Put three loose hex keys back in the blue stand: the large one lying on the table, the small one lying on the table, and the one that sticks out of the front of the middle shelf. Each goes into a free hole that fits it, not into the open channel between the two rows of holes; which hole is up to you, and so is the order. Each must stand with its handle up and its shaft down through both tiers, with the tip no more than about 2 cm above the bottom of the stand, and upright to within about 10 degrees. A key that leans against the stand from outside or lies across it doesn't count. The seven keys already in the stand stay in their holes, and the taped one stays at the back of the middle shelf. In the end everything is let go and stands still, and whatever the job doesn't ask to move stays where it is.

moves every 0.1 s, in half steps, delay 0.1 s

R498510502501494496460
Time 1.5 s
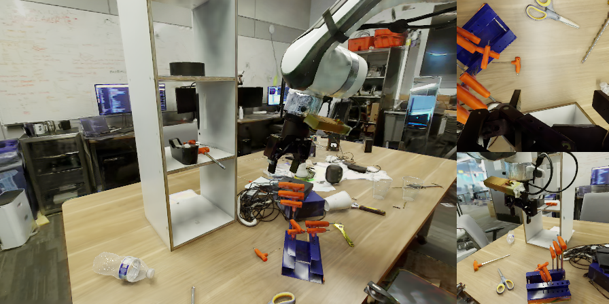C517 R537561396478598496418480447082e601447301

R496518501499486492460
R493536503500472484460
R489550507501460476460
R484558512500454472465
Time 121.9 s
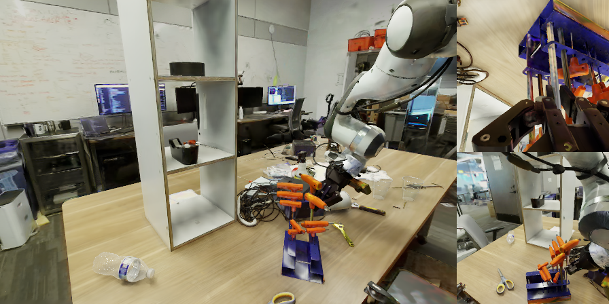C517 R577608430439577484522497402011e599474356

R507522497
R507524497
R505522497
R505520495
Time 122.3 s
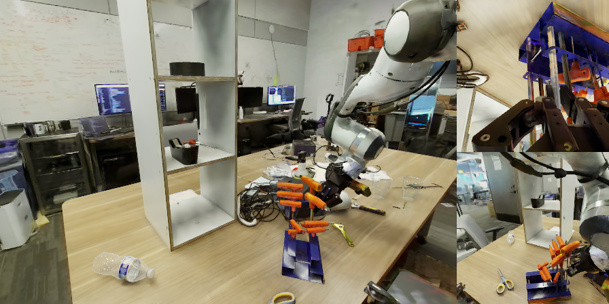C517 R577610430439577484521496402010e599475357

R503516494
R503512494
R503508494
R503506494
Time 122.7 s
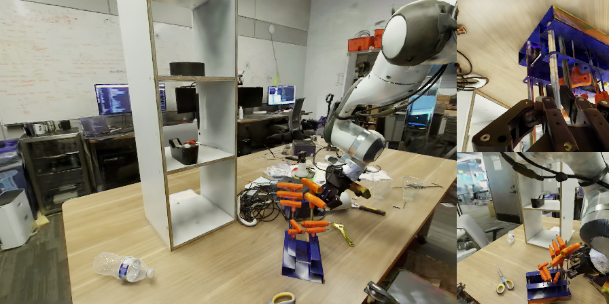C517 R577612430439577484521496402010e599476358

R503504494
R503504494
R503504494
R501504494
R501502494
R501500496
R501500496
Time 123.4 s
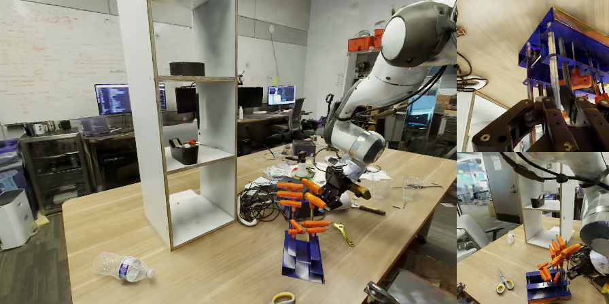C517 R577613430439577484521496402011e600477359

R501498496
R501498496
R499498496
R499498496
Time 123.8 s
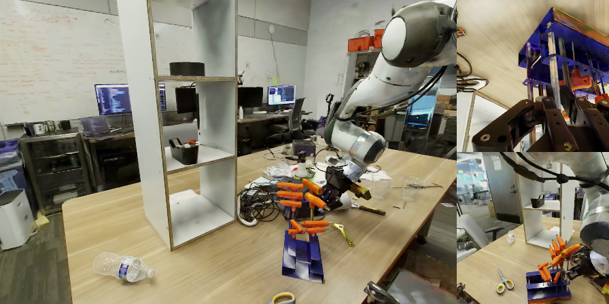C517 R577613430438577484521496402010e600477359

R499498496
R499498496
R499498496
R499498496
R499498496
R499498496
R499498496
R499498496
R499500496
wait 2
R500500498500500500515
R500500498500500500515
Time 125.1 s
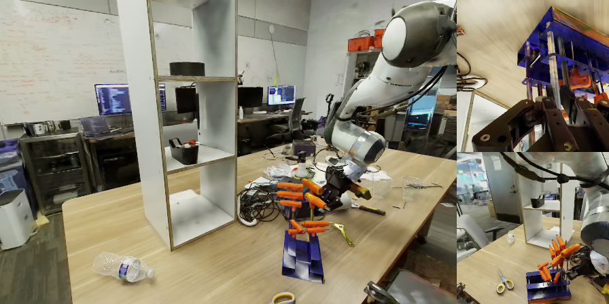C517 R577613430438577483522496402011e600477359

R500500498500500500514
R502500502500500500507
hold
R502502502
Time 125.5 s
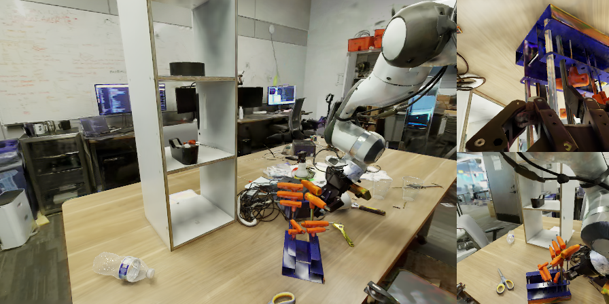C517 R577612429438576482522495403025e601477359

R501502504
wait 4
R516500504
R533500509
R551490511
R561482513
R571462514
R576446517
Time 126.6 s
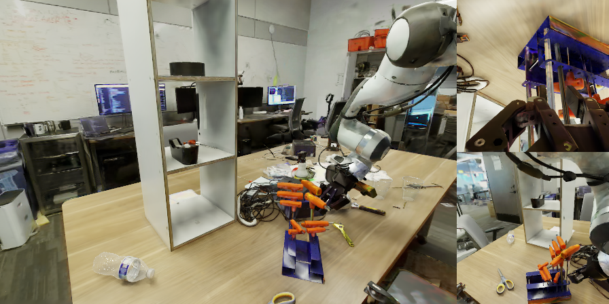C517 R585610431438577483521495402025e603477358

R578434517
R578424517
R553440510
R528458504
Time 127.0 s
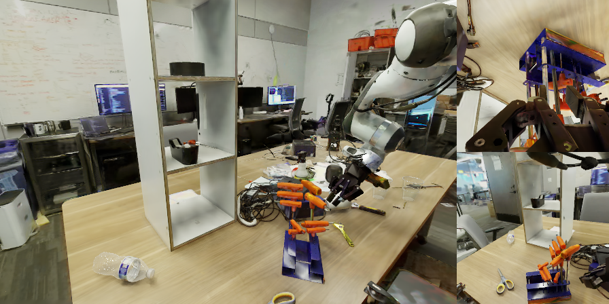C517 R598601434438576483522496403025e607476358

R505478497
R493490493
R491494493
R493494495
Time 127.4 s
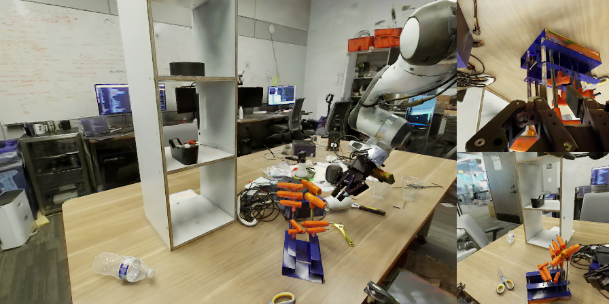C517 R599599435437576483522497403025e608475357

R495494495
R497496495
R501496496
R503496496
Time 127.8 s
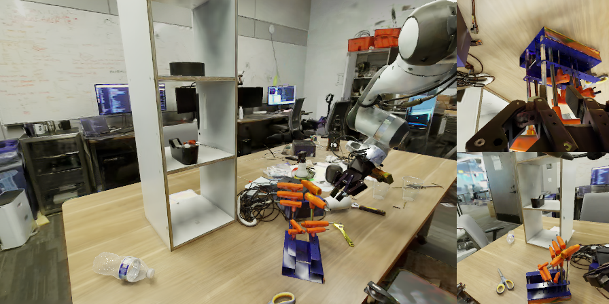C517 R598599434438576482522495403025e607475357

R503496496
R501498496
hold
R499502496
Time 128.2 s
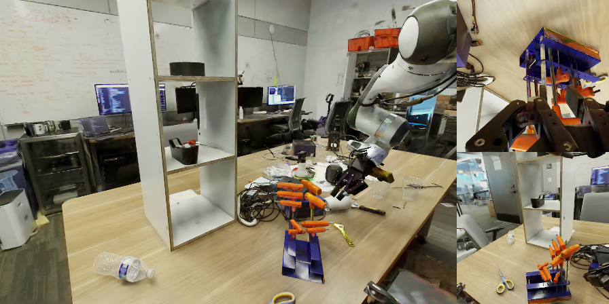C517 R598599434438576482522495403025e607475357

hold
hold
hold
hold
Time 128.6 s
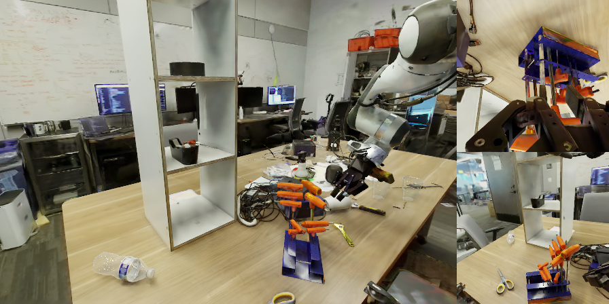C517 R598599434438576482522495403025e607475356

hold
hold
hold
hold
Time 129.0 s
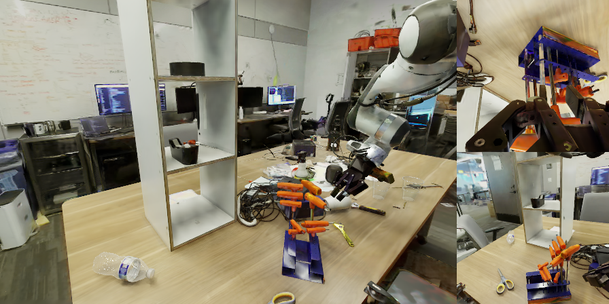C517 R598599434438576482522495403025e607475356

hold
hold
hold
hold
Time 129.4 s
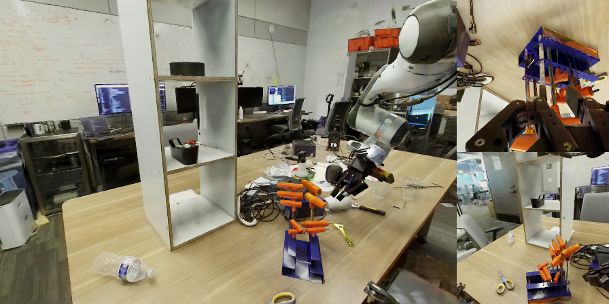C517 R598599434438576482522495403025e607475356

hold
hold
hold
hold
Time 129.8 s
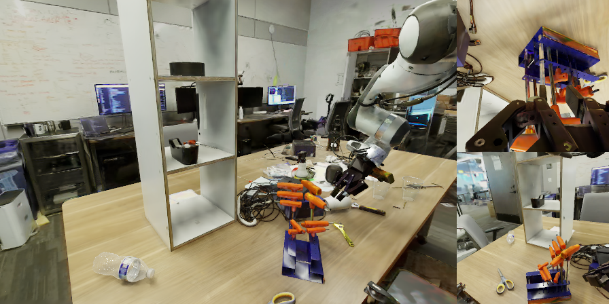C517 R598599434438576482522495403025e607475356

done
